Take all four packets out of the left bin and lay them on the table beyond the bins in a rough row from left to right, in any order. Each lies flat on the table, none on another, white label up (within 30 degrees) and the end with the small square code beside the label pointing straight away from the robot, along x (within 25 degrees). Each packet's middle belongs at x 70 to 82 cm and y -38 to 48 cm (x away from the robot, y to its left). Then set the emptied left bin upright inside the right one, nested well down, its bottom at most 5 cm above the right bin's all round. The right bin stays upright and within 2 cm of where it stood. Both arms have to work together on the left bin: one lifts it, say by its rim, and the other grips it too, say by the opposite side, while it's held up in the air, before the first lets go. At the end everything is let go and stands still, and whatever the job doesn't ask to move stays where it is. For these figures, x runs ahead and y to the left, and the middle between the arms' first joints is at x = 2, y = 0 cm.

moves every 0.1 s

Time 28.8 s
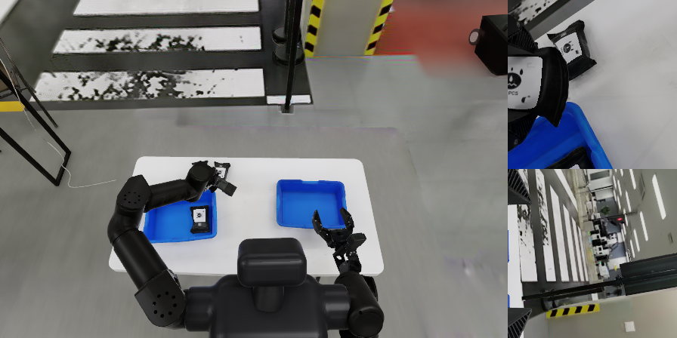C558 R571772383482500598597518518104e570762235 L452802429492589545442533425060e411705342

L542507525510533515500e523506514
L542511524510533516500
L542515523511532518500
L540515525512530520500
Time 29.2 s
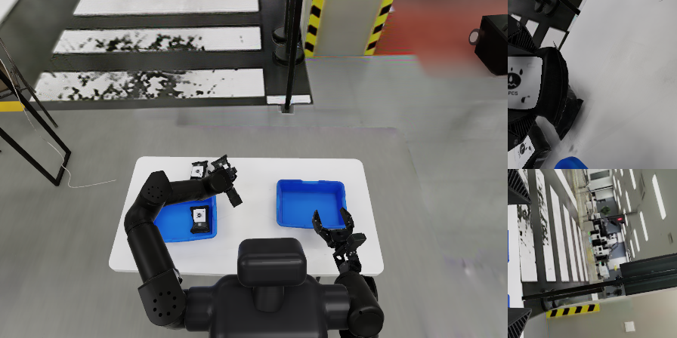C558 R571772383482500598597518518104e570762235 L470805439498578563409524466060e424708348

L537523522510526519500
L532529520509523518500
L523536516507517515500
L518541514506512511500e535542498
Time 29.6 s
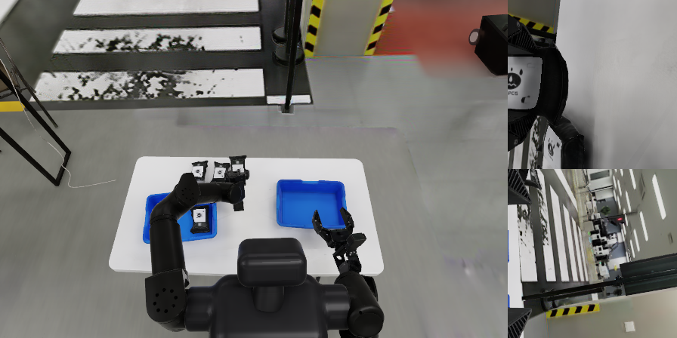C558 R571772383482500598597518518104e570762235 L483816448501568573400504498060e441716351

L510543512503507507500e529547493
L505544508501503503500
L502532508
L500525506
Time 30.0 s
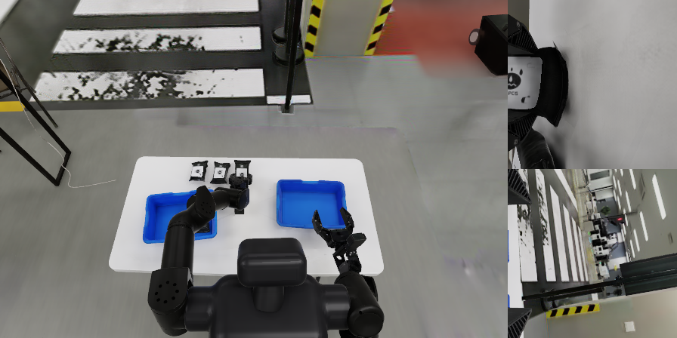C558 R571772383482500598597518518104e570762235 L485829452502566575400500503060e452732347

L499516505500499500517
L499513501499499500517
L500509497498500500513
L500503499500500500505
